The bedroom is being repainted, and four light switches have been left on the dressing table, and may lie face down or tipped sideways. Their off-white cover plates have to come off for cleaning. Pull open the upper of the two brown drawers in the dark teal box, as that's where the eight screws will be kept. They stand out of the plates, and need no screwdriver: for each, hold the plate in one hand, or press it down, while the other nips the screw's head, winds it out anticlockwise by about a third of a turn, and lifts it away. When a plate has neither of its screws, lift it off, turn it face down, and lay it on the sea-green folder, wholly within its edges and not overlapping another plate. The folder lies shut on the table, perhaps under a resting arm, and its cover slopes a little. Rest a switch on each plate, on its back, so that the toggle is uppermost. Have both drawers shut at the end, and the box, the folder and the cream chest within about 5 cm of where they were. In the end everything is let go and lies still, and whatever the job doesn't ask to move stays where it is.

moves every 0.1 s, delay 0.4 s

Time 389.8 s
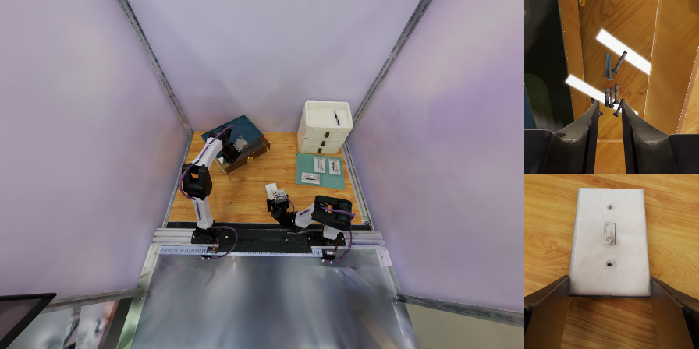C561 R517733341476532592597499525069 L456712389531593519558498418018

hold
hold
L500492500
L500483500
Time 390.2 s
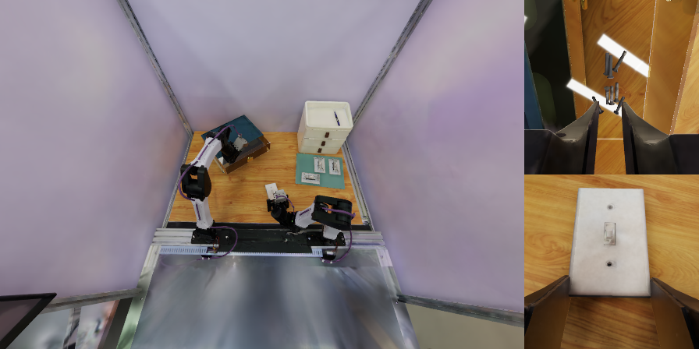C561 R517733341476532592597499525069 L456710389532592521557499418018

L500465500500497501500
L500452500499494501500
L500444496497488501500
L500444491493482502500
L507458483492478502500
L512471478491477502500
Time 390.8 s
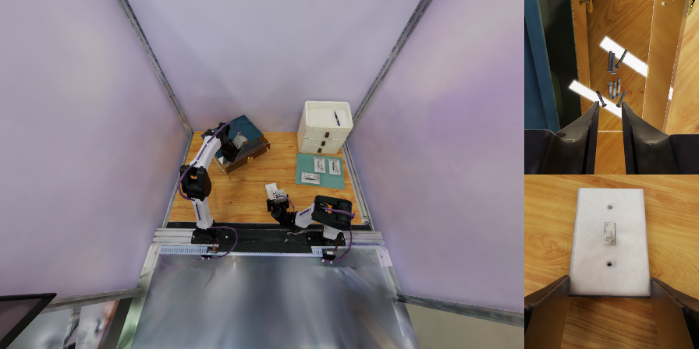C561 R517733341476532592597499525069 L457700391533591526558502418018

L524494468487477503500
L531502468486478504500
L528509475486479505500
L527516478489479505540
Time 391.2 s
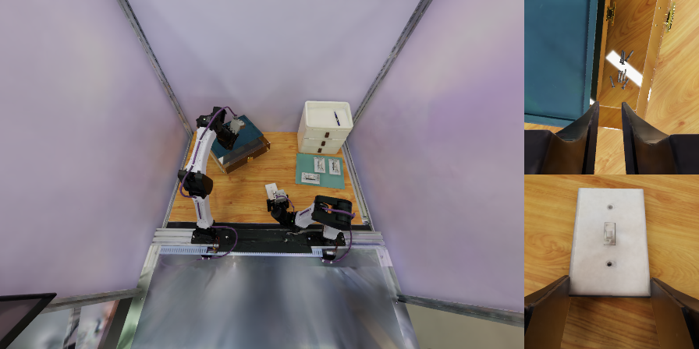C561 R517733341476532592597499525069 L458680392533588535568504427018

L526525481492478505540
L527534479492477506540
L521522488498481505530
L523513494504481502525
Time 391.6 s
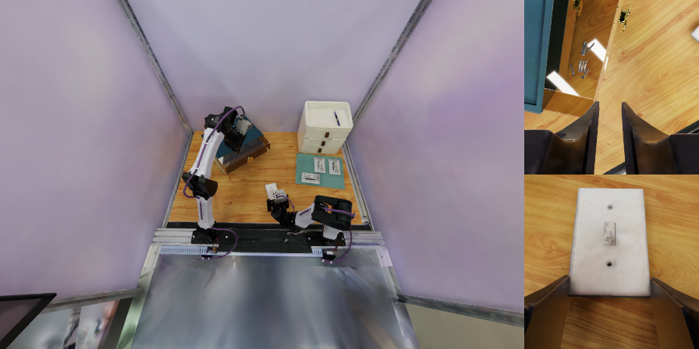C561 R517733341476532592597499525069 L469676383528591532577498437023

L522514495505480502513
L524522491504478502500
L521518495504482502500
L523522496504482502500
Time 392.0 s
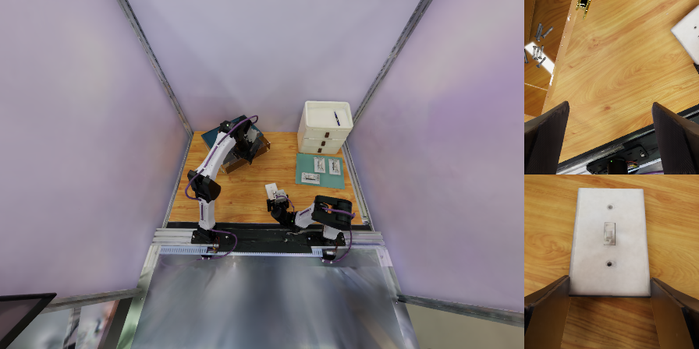C561 R517733341476532592597499525069 L478685375520595523585495448079

L522523497504480502500
L524529494504478503500
L519522496504482503500
L521523495505482502500
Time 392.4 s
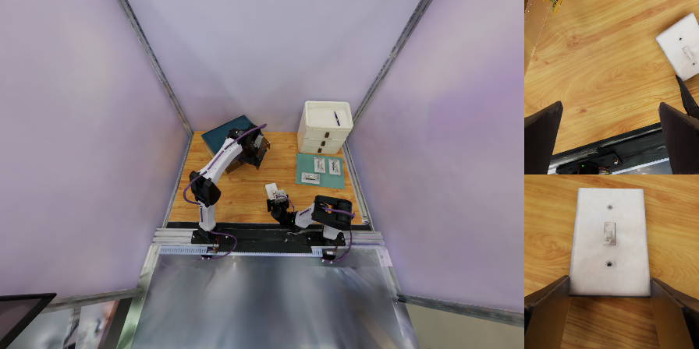C561 R517733341476532592597499525069 L486691369516595525592495461085

L521525496505481502500
L524533493503479504500
L519525496503483504500
L521529495503482504500
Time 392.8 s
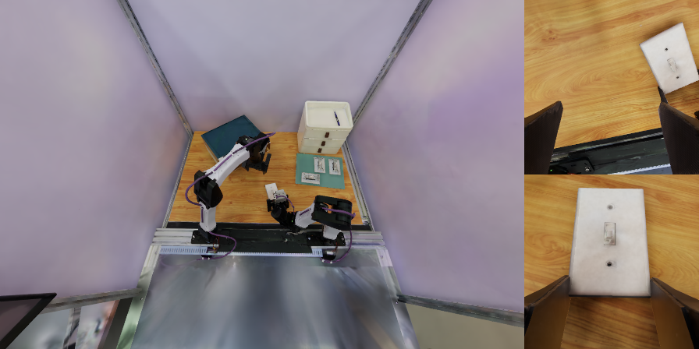C561 R517733341476532592597499525069 L493698365511596526596496472085

L520538495502481505500
L522546491501479506500
L517541494501483506500
L518542493501483506500
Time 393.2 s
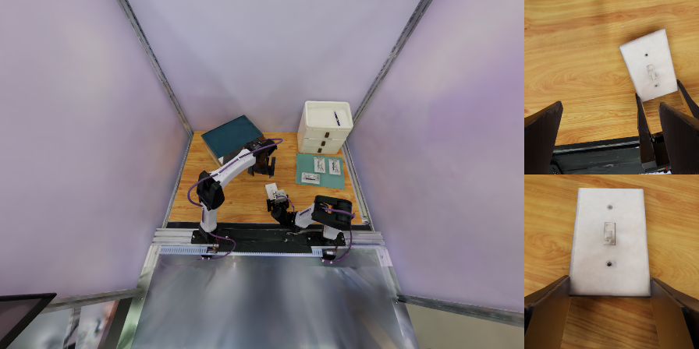C561 R517733341476532592597499525069 L500703361509595528599495485085

L517542495502481506500
L518546494502480507500
L513543495501483507500
L508542497502486507500
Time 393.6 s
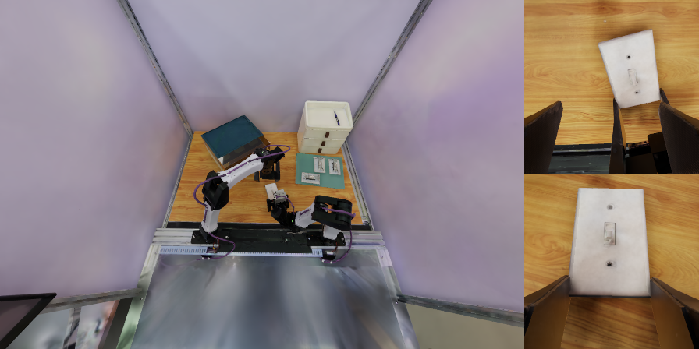C561 R517733341476532592597499525069 L507711357505596527600495498085

L501537502503488506500
L498536504504490506500
L496533504503492507500
L495527505503494507500
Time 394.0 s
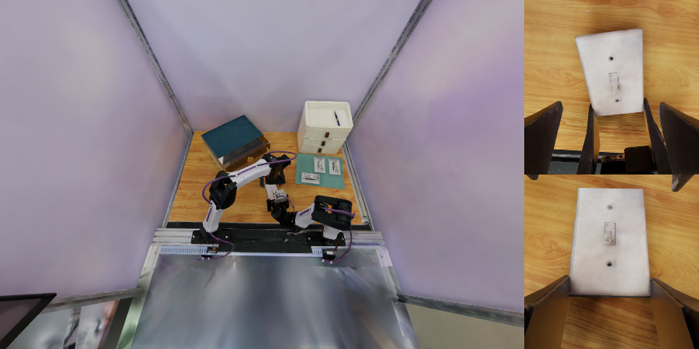C561 R517733341476532592597499525069 L514720353500597525599497512085

L494521505503496507500
L493518504503497507500
L492517503503497507500
L491517503503497508500
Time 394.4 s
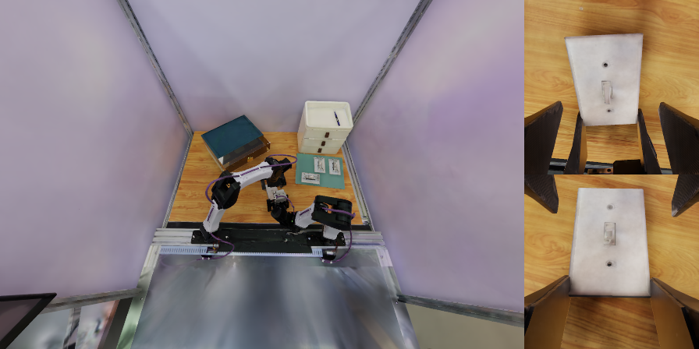C561 R517733341476532592597499525069 L515726353499597526598496519085

L491517503503497508500
L492515502502498507500
L494511501502499505500
L497510501501500503500
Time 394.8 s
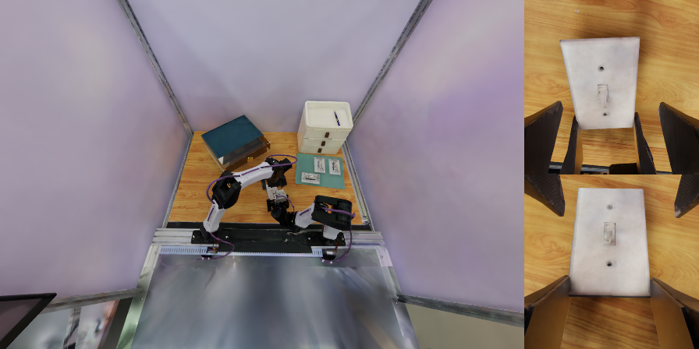C561 R517733341476532592597499525069 L516726354499597526598495520085

L499508501
L501508501
L501509500
L502509500
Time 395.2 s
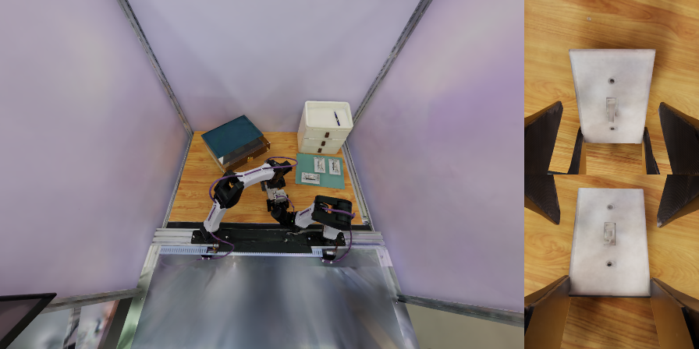C561 R517733341476532592597499525069 L513731354492596528598502522085

L502509500
L502507500
L502506500
L502505500
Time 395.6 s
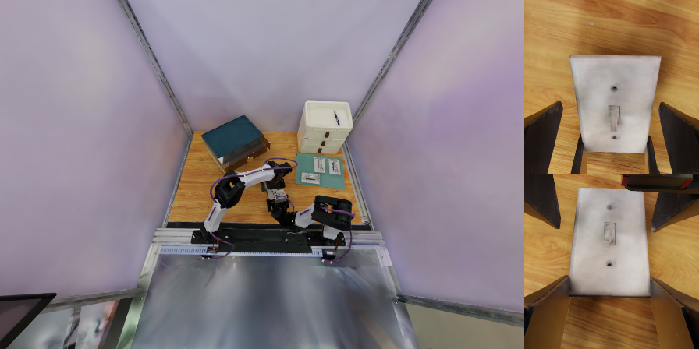C561 R517733341476532592597499525069 L513733354492596528598502522085

L501503500
L501502500
hold
hold
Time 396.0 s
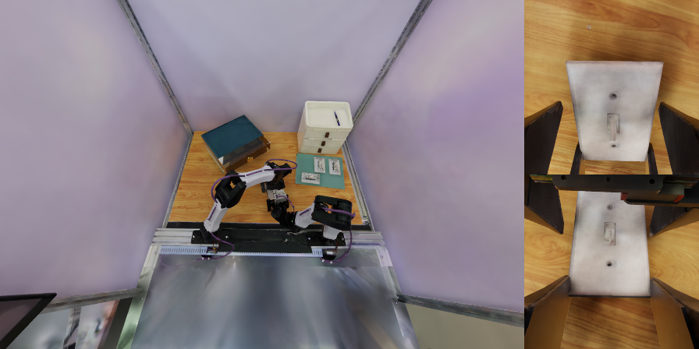C561 R517733341476532592597499525069 L513735354492596528598502522085

hold
hold
R500500500500500500517
R500500500500500500516
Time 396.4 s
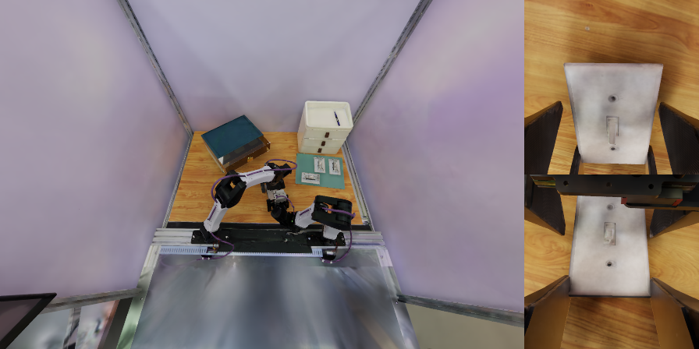C561 R517733341476532592597499525069 L513736354492596529598502522085

R500500500500500500515
hold
hold
hold
R501494495
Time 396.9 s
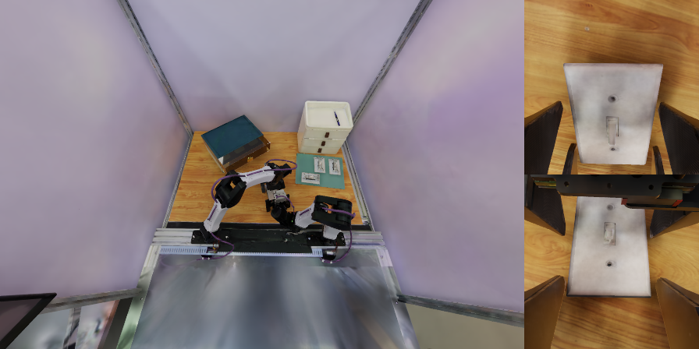C561 R517733341476532592597499525084 L513736354492596529598502522085

R502489490
R505483484
R505476480
R508477479
R512482481500503498500
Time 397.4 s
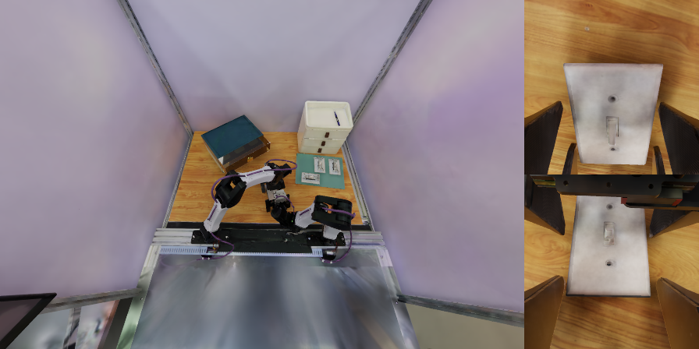C561 R517733340477533592597498525085 L513736354492596529598502522085

R516487491498502502500 L502500499500500500471
R518489501496502508500 L504500500500500500471
R520487509494500515500 L503500500500500500479
R522490512491498519500 L503499500500500500488
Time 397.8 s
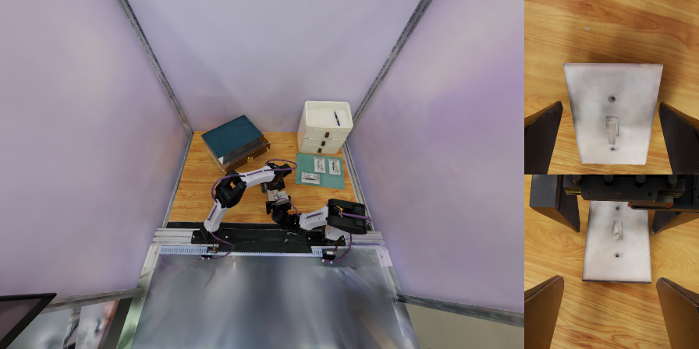C561 R517726334473532591596502527085 L513736354492596528598502522085

R518490511489495522500 L503499500500500500488
R512489509489492525500 L503499500500500500488
R509490507488490525500 L503495500
R508493505488488524500 L503491500
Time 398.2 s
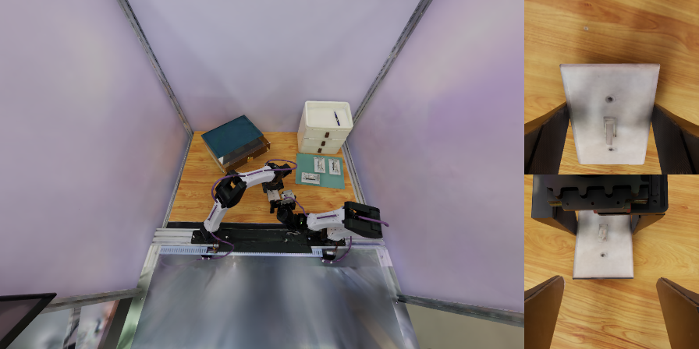C561 R524722336473532591596513523085 L513736354492596528598502522070

R505492504488487525500 L503487500
R504493502488486525500 L502484500
R503493500487486525500 L502481500
R502491499488485526500 L501480499
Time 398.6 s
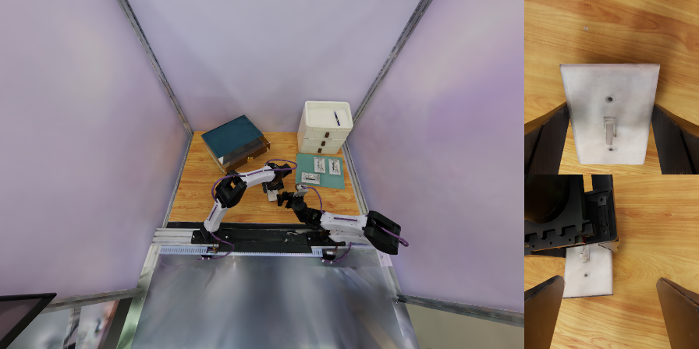C561 R532717342466531589590539521085 L514736354492596528598502522070

R501489498488484527500 L500480498
R500487498489484528500 L500479498
R499482500491484529500 L500475498502500492490
R498479501493484529500 L502470499503500485490
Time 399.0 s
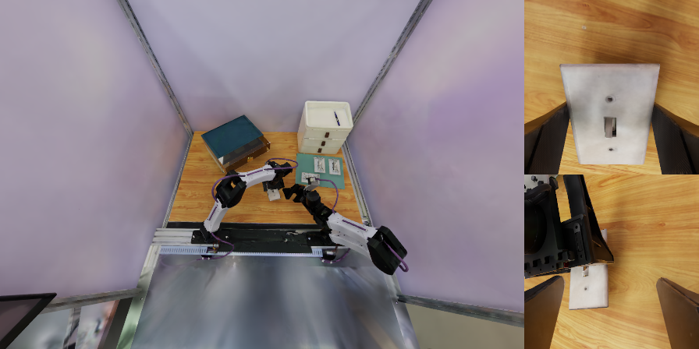C561 R539714348458531585577561517085 L514733355492596528598502522070

R499474502494484530500 L502463499505501477490
R500469503496485530500 L506453503508501471490
R501464505498485530500 L510449509510500466490
R502460508500486530500 L512450511511500465490
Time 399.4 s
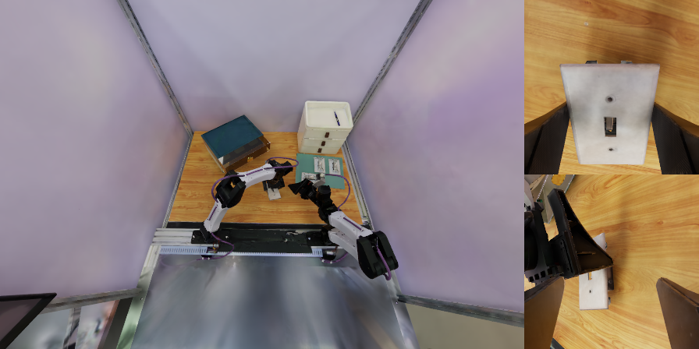C561 R545715351448531579559580508085 L514732353493596527598501521070

R503456511502487529500 L515454510510501465490
R504454513503487529500 L516455509510502465490
R495457508504488527500 L519454511510502465490
R486462503504489524500 L521452513511502464490
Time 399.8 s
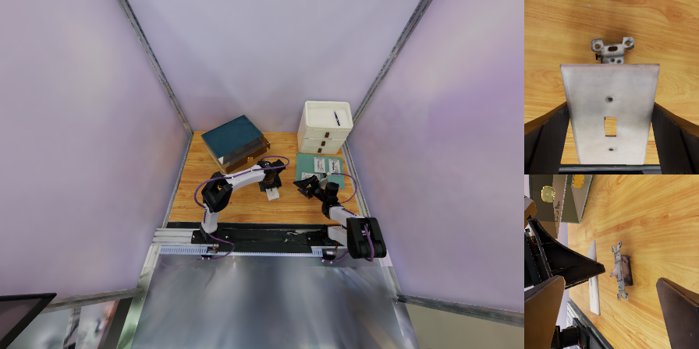C561 R550713354438525574534594497085 L512722352516594531595477521070

R484468497506490517500 L526452516512502463490
R486472495508492510500 L529453517512502462490
R491477495508494505500 L532456518511501462490
R493483495507495502500 L534457520511501462490
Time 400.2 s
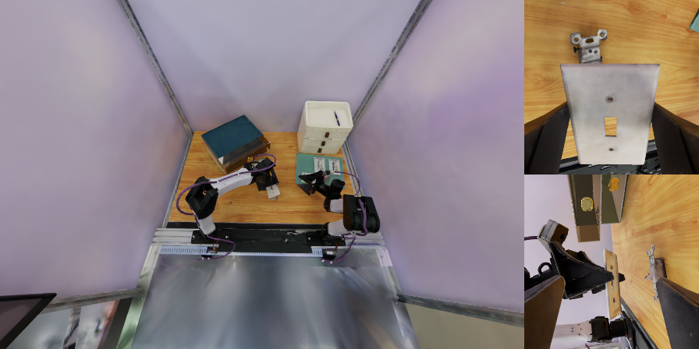C561 R552709358431513571510599492085 L513717353536587534587455520070

R493488495506495501500 L536458521512501461490
R493490495506495500500 L536459522512501460490
R494491496505495499500 L536465522512501460490
R497495497503497499500 L534470522511501462490
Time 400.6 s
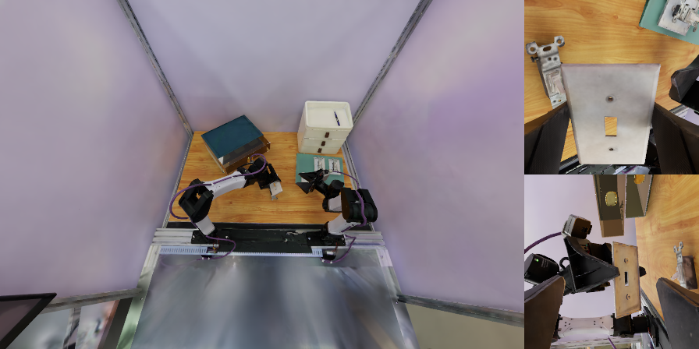C561 R550704359428504570499600493085 L519712356560570539570430516070

R499497500 L525470516509501469490
R500497501 L522464515510501470490
R500497502 L518460514510501472490
R501498502 L517464513510501473490
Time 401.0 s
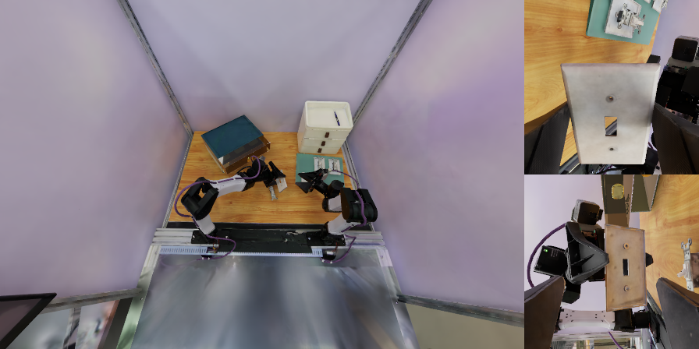C561 R548702357426501567499600496085 L527709360576550542550414512070

L511472509508501478490
R501502501 L509473508507500480490
R501503500 L507471506508500481490
R501503500 L507472506508501482490
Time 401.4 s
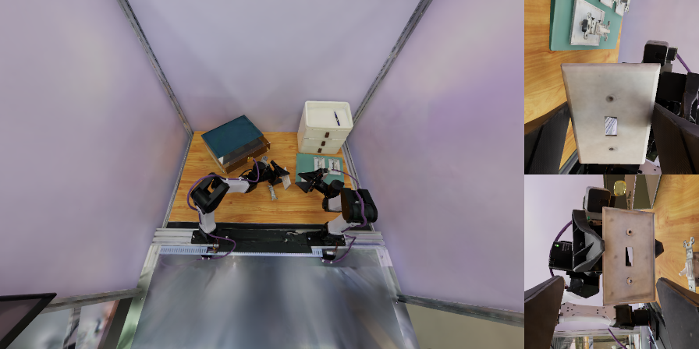C561 R548701357425500566499600498085 L535708364585529544529405508070

R501502500 L508474506507501482490
L508474505507501482490
L506472504507501484490
L505468503507501487490
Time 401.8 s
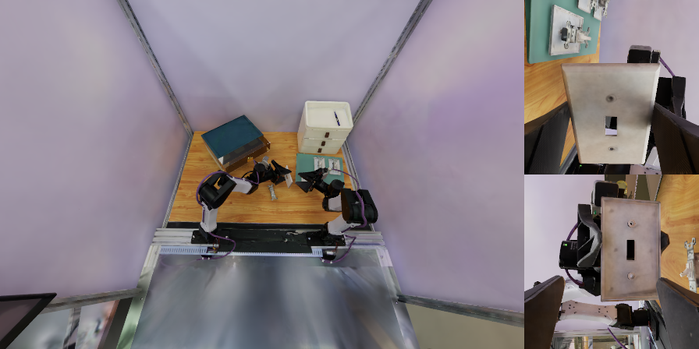C561 R548701357425501566499600498085 L537707366587519545518402506070

L504465502507501489490
L503466501507501490490
L503468502507501491490
L503469502507501491490
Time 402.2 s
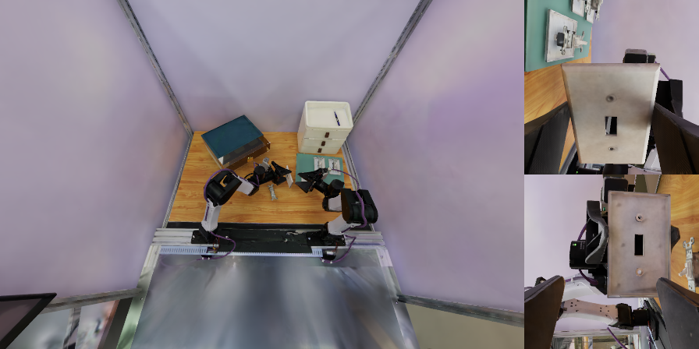C561 R548701357425501566499600498085 L539710367588512546510401506070

L503472501506501492490
L502478500505501494490
L500486499503501497490
L500492499
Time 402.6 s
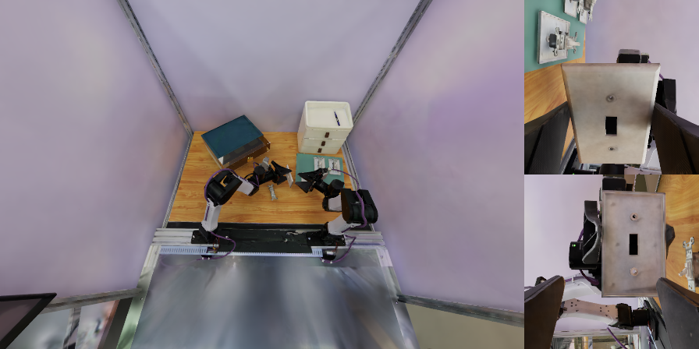C561 R548701357425501566499600498085 L539707368588508546507400504070

L500494499
L499495500
L499495500
L499496500
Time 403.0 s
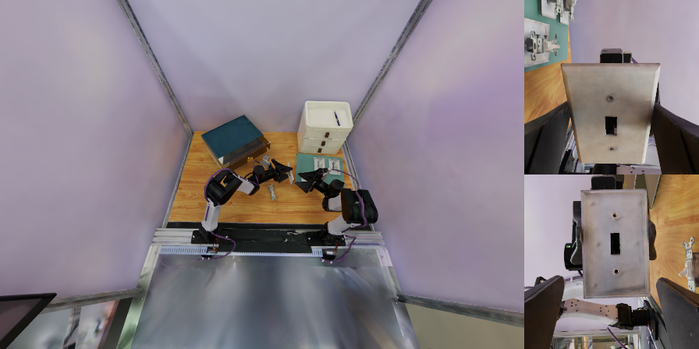C561 R548701357425501566499600498085 L540703368589502545502400500070

L499498501
hold
L500504501
L500504501
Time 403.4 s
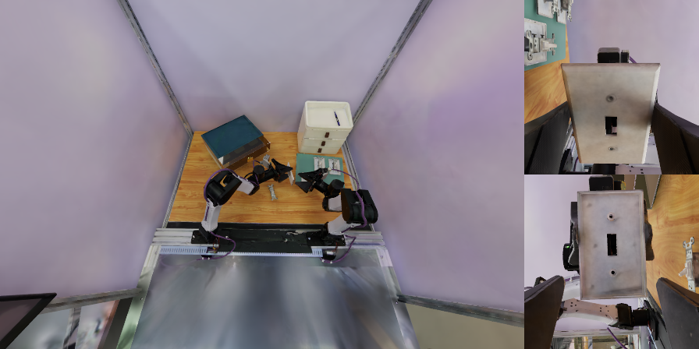C561 R548701357425501566499600498085 L540701368589501545501400499070

L500504501
L500504501
L500503501
L500503500
hold
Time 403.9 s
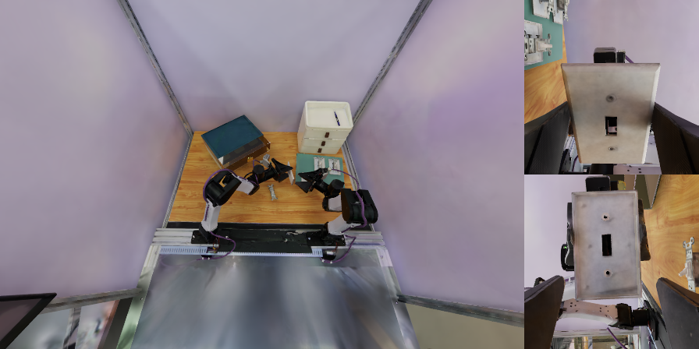C561 R548701357425501566499600498085 L540700368589501545501400499070

hold
hold
R493500499500499500500
R487499498
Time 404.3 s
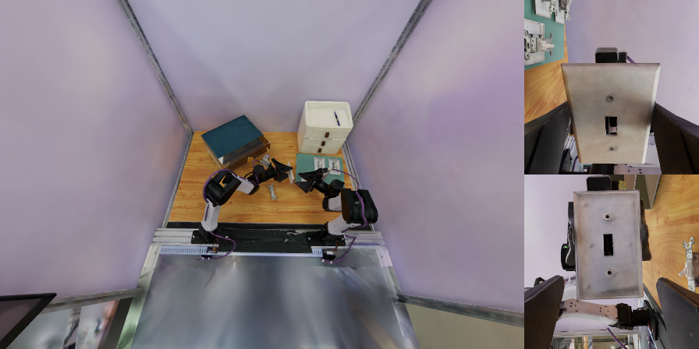C561 R548701357425501566499600498085 L540701368589502545502400500070

R485498498500498501500
R484499498
R488500500
R490501501499500501500
R490501500
R490500500
R489500500500500501500
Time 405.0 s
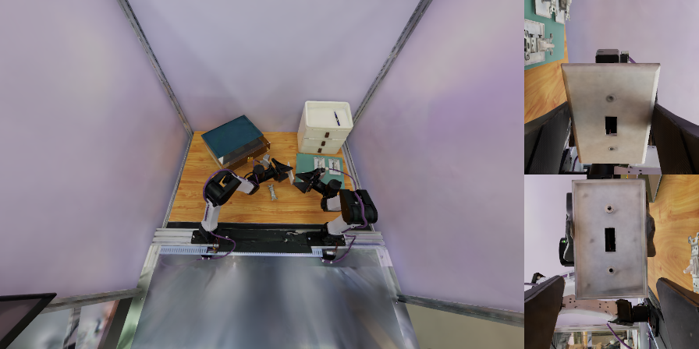C561 R543701356423501564499600498085 L540701368589502545502400500070

R492500500
R495500501
R498500502
R498501501
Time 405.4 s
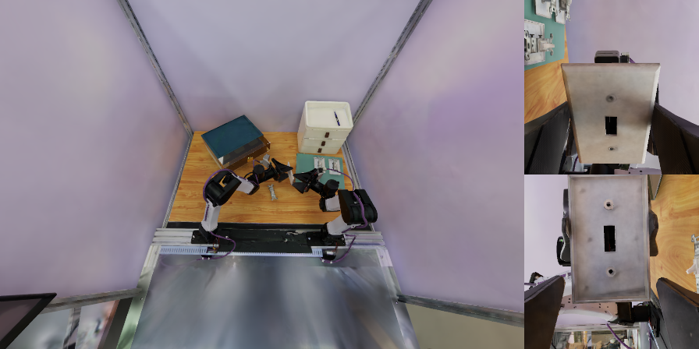C561 R541701355422501563499600498085 L540701368589502545502400500070

R498501501
R498501501
R498501501
R499502501498500500471
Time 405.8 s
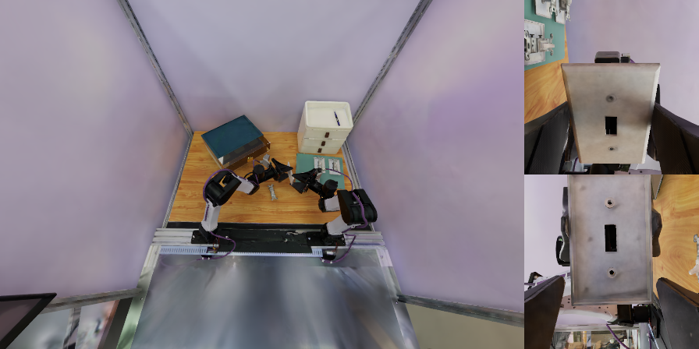C561 R540700355422500563499600499085 L540701368589502545502400500070

R499502501498500500471
R500502500499500500479
R499500500499499500487 L500503500
R499500500499499500487 L500503500
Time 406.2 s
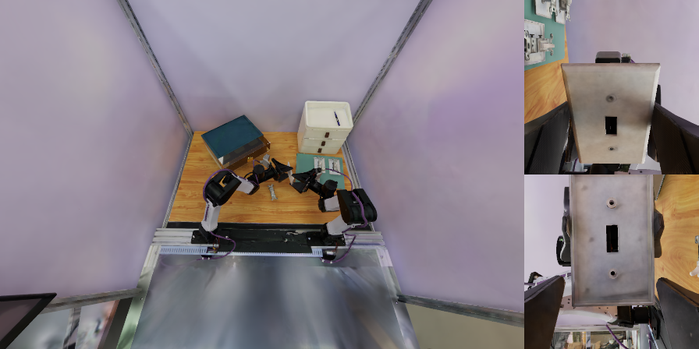C561 R539700356422500563499600499081 L540701368589502545502400500070

R500500500499499500487 L500503500
L500503500
L500503500
L500503500
L500503500
L500503500
L500502500
L499502500
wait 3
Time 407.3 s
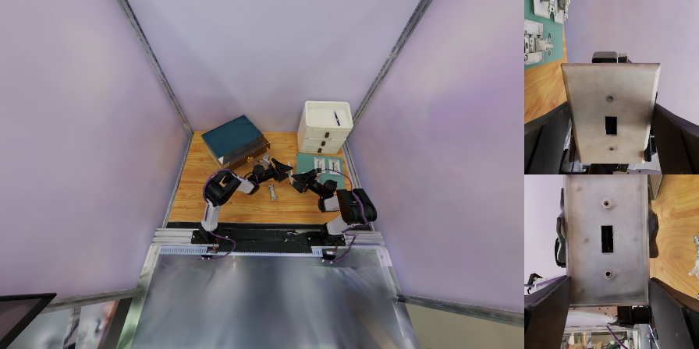C561 R539701356423501563499600498069 L540700368589501545501400500070

hold
hold
L500501500501500500517
L500501500501500500517
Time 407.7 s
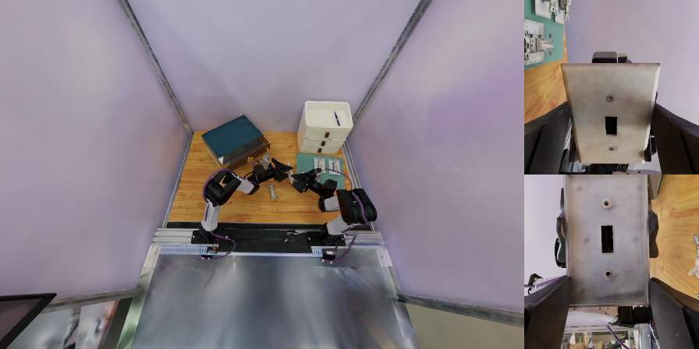C561 R539701356422501563499600498069 L540701368589502545501400501070

L500500499501500500515
R499497500
R499495500504500500490 L493499498497506498500
R500495500504500500490 L486499497497512498500
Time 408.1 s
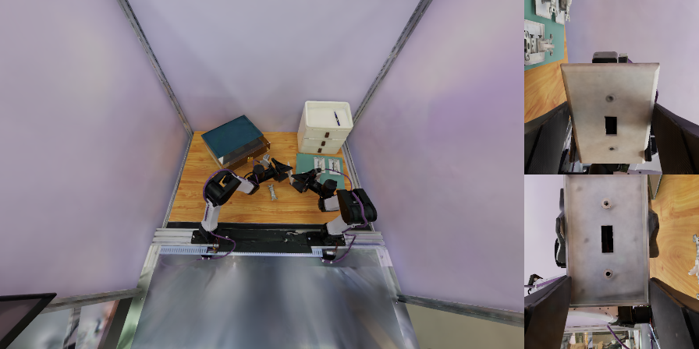C561 R539702356422502563499600496069 L540701368589502545503400498084

R500495500503501500490 L478499494497518498500
R500496500503501500490 L473499492497521499500
R504496505503501496490 L472499485497524499500
R508498511503502491490 L472499479497526499500
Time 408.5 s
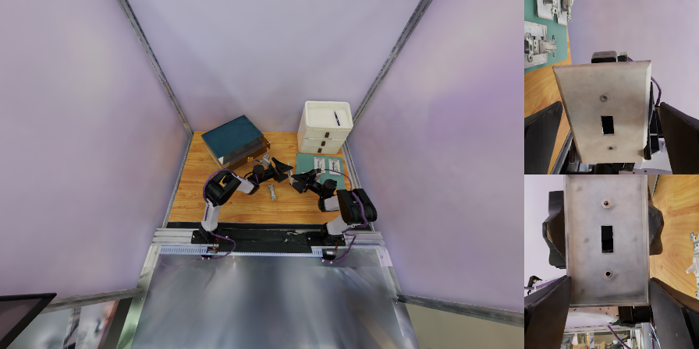C561 R539702356422503563499600495069 L539701368590502544503400497085

R512500518502503485490 L475500476497517505460
R515506521500504481490 L477500476497507511460
R518516522495504477490 L478500475499497517460
R519524522492505475490 L478491479502492519465
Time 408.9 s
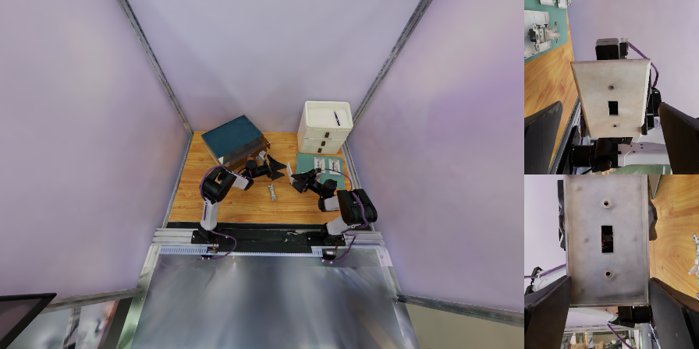C561 R540700357423501563501600499069 L529701369596501528502400497085

R522527523491505473490 L477492485504487521470
R523528523491506471490 L476503489502484524483
R525528524492507470490 L474513491499482526500
R527527524493507469490 L471517493498482528500
